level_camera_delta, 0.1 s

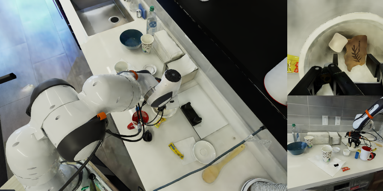R 119 897 385, -1 100 3, 51 -2 86, 49. Camera 927, 0 89 45, 100 0 0

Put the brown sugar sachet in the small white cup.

R509517505501500497499
